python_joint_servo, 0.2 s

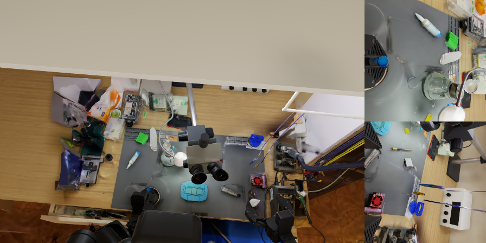R joints 67 -9 -47 -159 -33 34 28, 273 -333 186, 79 24 -56, 30 -96 1, 108. L joints 40 21 -22 -145 27 44 43, 280 116 32, 70 0 -72, 0 -100 0, 13. Camera 47 -31 1275, 43 2 -90, 9 -100 2
right.servo_j([1.175, -0.157, -0.825, -2.776, -0.581, 0.596, 0.485])
right.gripper.move(0.108)
left.servo_j([0.693, 0.358, -0.377, -2.537, 0.465, 0.774, 0.747])
left.gripper.move(0.013)

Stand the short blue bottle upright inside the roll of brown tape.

left.gripper.move(0.028)
